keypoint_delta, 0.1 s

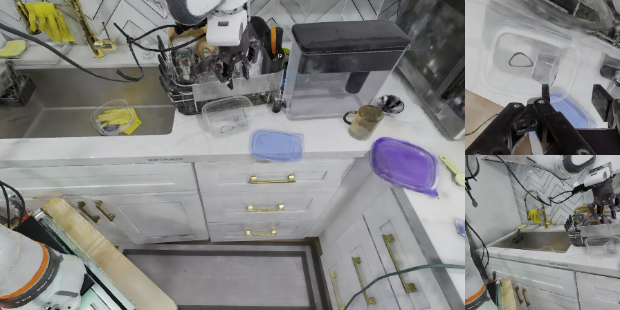R 14 399 563, 11 98 16, 81 -18 56, 49. Camera 569, 0 79 61, 100 0 0

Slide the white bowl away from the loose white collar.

R507492518521502473505499504
